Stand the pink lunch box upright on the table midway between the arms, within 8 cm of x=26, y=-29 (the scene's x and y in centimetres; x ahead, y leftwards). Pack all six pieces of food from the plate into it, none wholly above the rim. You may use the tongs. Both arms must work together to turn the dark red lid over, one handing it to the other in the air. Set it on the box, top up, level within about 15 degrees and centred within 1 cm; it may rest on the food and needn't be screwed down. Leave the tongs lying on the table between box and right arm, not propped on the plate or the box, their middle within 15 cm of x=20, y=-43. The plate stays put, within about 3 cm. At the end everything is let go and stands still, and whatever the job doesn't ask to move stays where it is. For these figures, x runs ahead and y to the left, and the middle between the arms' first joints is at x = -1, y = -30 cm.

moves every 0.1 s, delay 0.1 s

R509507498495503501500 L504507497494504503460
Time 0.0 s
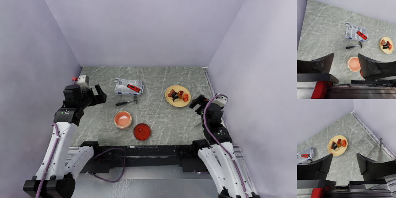C559 R581662343522536591589529466087 L432657351510552585597475504087

R517513496491506501500 L508513494488508506460
R532525492482511503500 L512521491481514511464
R542532488476514504500 L515521489477519514491
R548534486473515505500 L516522487475521516495
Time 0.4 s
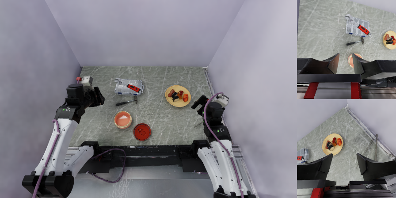C559 R590671341532550580583525451087 L435664349513565574598481499041

R547533486472514505500 L515523483474522517500
R545531487473513505500 L515523480474523517500
R545529488473513505500 L514521480474523517500
R540521491478511503500 L512523481473522517500
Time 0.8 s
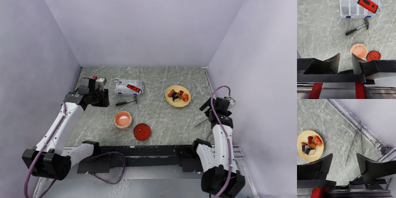C559 R604683337541573555571512431087 L440672346516584553598492484041

R534514494483508502500 L512523480473522517500
R521500498492504499500 L511523480473522516500
R514491501498501497500 L511522479472522516500
R508487502501500496500 L509518481475521515500
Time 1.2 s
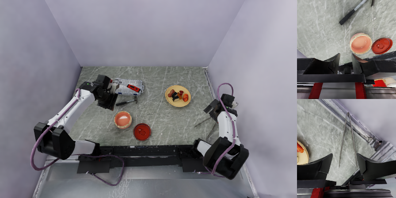C559 R612692334540585534564501423087 L445681342510597524594499465041

R507487502502500496500 L508515482477519514500
R507487502502500496500 L503506486484513509500
R507487502502500496500 L499498490491508505500
R506488502502501497500 L497493494496504503500
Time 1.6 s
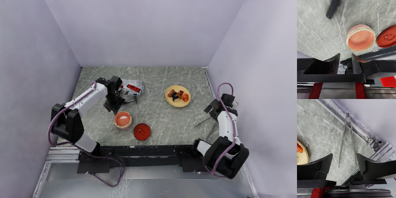C559 R613692335540585534565500424087 L449688339501600502587500450041

R505490501502501497500 L497491495498503502500
R502495500 L498491497499503501500
L499492497
L500493498
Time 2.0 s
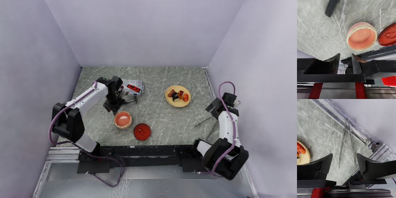C559 R614688335543583536564500423087 L448687338499600501586501449041

R499502499 L500495497
R499502500 L500497498
R499502500
hold
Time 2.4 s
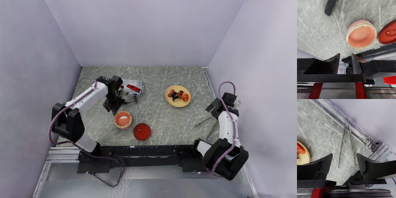C559 R614688335543583536564500423087 L448686337499600499585501447041

R499502500
hold
hold
hold
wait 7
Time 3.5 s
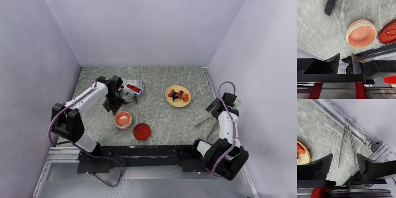C559 R614688335543583536564500423087 L448685337499600500585501447041

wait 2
R503514500 L503513502
R507526500 L506526505
R509537500 L508537506
R511538501 L508547505
R510530506503498499500 L506547504497498501500
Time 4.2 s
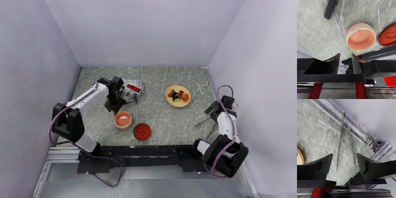C559 R615697333542585532563498422087 L449689338500600502584501446041

R508523510505498498500 L504544503497498501500
R507520511505497497500 L502539502
R505520510505498498500 L501537501
R504513509504498498500 L500530499
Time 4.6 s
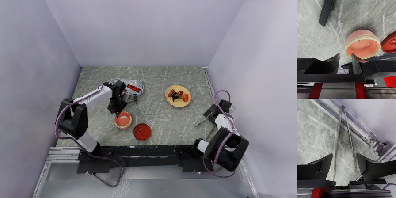C559 R616706333542585532563498422087 L450699340500600501584501446041

R504505508504498498500 L500523498498498501500
R505498508504498498500 L500516497498498501500
R504497506503498498500 L499513496497498501500
R502498504502499499494 L498513494496498502494
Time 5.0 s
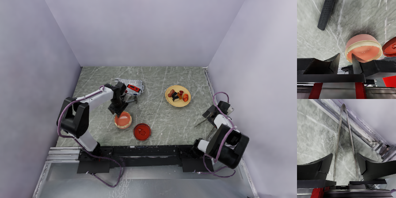C559 R617709334542584534563499423087 L451703341500600503584501446041

R501499503502499499494 L497513493496498502494
R501499502501499500489 L497512493496499502489
R500500501501499500489 L498508495497499501489
R500500500500499500489 L499503498499499500489
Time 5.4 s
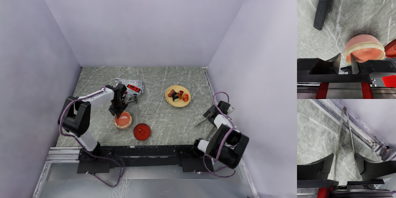C559 R617709334543583535564499423077 L451705339499600500585501447031

R500500501500500500489 L500500500500500500489
R499500501500500500489 L500499500500500500489
R499500500500500500489 L500499500500500500489
R499500500500500500489 L500499500500500500491
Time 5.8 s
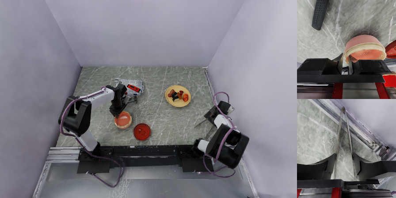C559 R617709335543583535564500423060 L451706339499600499585501447013

R499500500500500500489 L500499500500500500493
R499500500500500500489 L500499500500500500495
R500500499500500500489 L500499500500500500495
R500500499500501500489 L500499500500500500495
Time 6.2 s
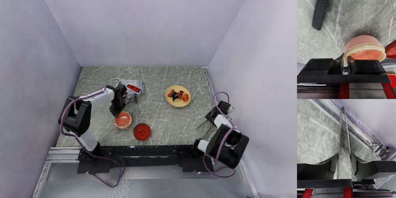C559 R617709335543583536564500423047 L451706339499600499585501447010

R500500499500501500489 L500499500500500500504
R499500499500500500489
R500500499500500500489
R500500499500501500489
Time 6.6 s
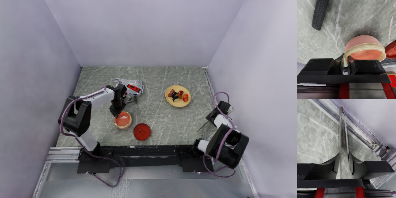C559 R617709335543583535564500423033 L451706339499600499585501447009

R500500499500500500489
R500500500500500500489
R500500500500500500489
R500500500500500500490
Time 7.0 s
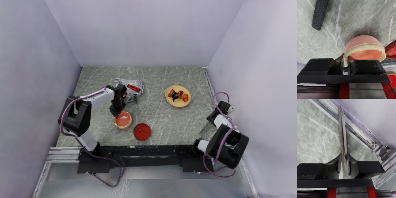C559 R617709335543583535564499423020 L451706339499600499585501447009

R500500500500500500490
R500500500500500500494
R500500500500500500494
R500487500500500500494 L500488501
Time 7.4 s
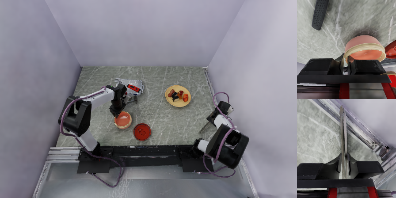C559 R617709335543583535564499423019 L451706339499600499585501447009

R500474500500500500504 L500476501
R491463501 L508468505
R485454505501501500500 L516462509
R468464508 L529471515
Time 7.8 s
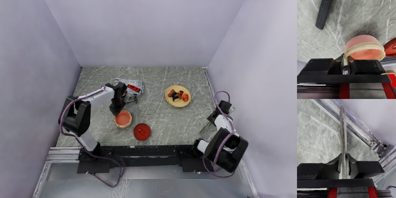C559 R616704334542583535565500424019 L452702341499600500585501447009

R454479504499505500500 L539483518
R444493499497507501500 L543497519496499501500
R444497497497510500500 L544505519495498502500
R449496498499513499500 L544503520496498501500
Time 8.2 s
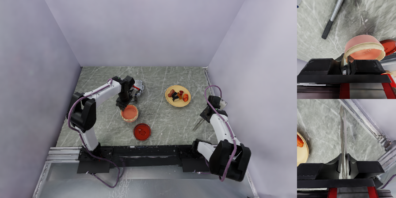C559 R599699337539584538569500428019 L464697349500600502584501445009

R452493501501515498500 L545499522498498501500
R453493504502515497500 L541497520
R453493504502516497500 L536498516498498501500
R452493504503515496500 L520499506497498501500
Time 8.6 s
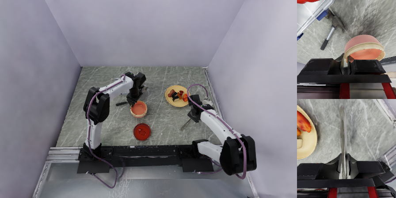C559 R580699337539585535568499427019 L479698357500600502584501445009

R452493505503515496500 L507498499497498501500
R452493505503514496500 L498497495497498501500
R452493506503514496500 L497496495497498501500
R460493504503512495500 L498496497
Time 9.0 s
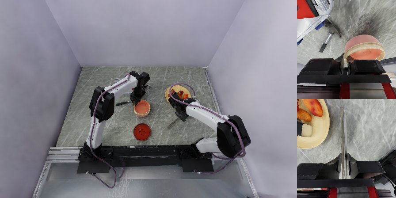C559 R561700339541585534564500423019 L483699359499600501584501446009

R466493504503511495500 L499496498
R485493501502509494500 L500496499
R499492500501507494500 L500498500
R508492499501505494500
